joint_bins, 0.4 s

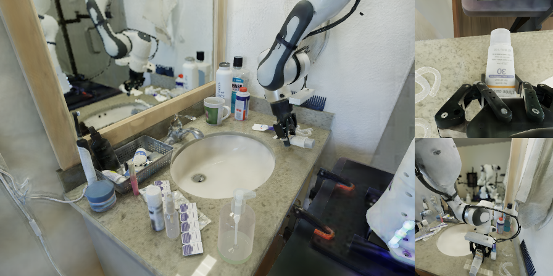R joints -23 26 -5 -129 -11 132 -19, 361 -232 29, -43 2 -90, 2 100 1, 53. Camera 110 572 500, 55 -67 -51, -77 -64 0

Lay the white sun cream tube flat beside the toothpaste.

128 129 128 129 129 127 127 227
